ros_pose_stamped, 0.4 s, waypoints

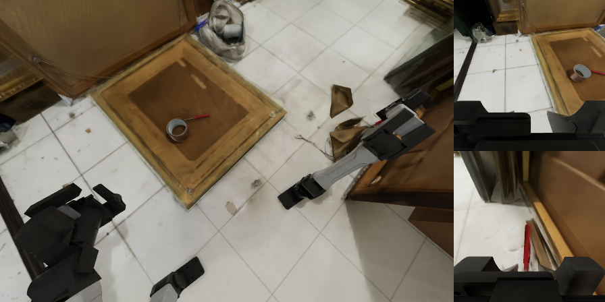R 35 -877 64, -11 -77 -63, -99 12 3, 43. L 334 315 236, 75 1 -66, 1 -100 -1, 74. Camera 120 14 780, 28 -19 -94, -55 -84 1
right_pose: {position: {x: 0.0346, y: -0.8770, z: 0.0636}, orientation: {x: 0.602, y: -0.672, z: 0.277, w: 0.332}}
right_gripper: {position: 0.0435}
left_pose: {position: {x: 0.3337, y: 0.3150, z: 0.2361}, orientation: {x: -0.910, y: -0.001, z: -0.414, w: 0.004}}
left_gripper: {position: 0.0740}

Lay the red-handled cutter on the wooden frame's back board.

right_pose: {position: {x: 0.0352, y: -0.8869, z: 0.0721}, orientation: {x: 0.595, y: -0.666, z: 0.296, w: 0.338}}
right_gripper: {position: 0.0441}
left_pose: {position: {x: 0.3336, y: 0.3150, z: 0.2358}, orientation: {x: -0.911, y: -0.001, z: -0.413, w: 0.003}}
